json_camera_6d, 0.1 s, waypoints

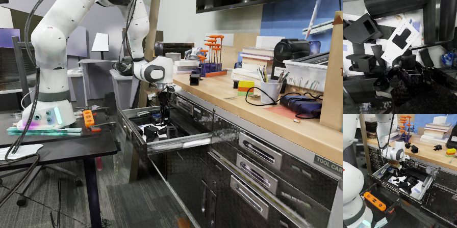R -39 35 1361, -3 95 31, -26 -30 92, 49. Camera 257, 0 -95 -31
{"arm": {"position": [-0.039, 0.035, 1.361], "rotation": [-0.965, 0.056, -0.258, -0.262, -0.305, 0.916], "gripper": 0.049}}

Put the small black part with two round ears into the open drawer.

{"arm": {"position": [-0.035, 0.039, 1.368], "rotation": [-0.963, 0.079, -0.257, -0.269, -0.299, 0.916], "gripper": 0.009}}
